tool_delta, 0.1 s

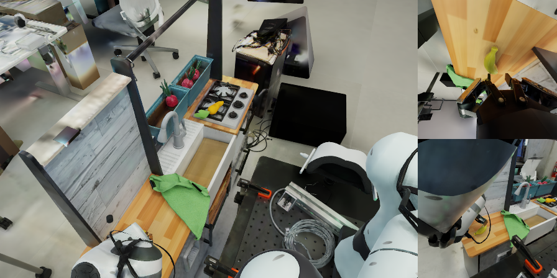R -226 863 358, 6 80 60, -99 0 10, 42. Camera 914, 0 74 67, 100 0 0

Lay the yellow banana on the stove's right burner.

R540503447519500524495
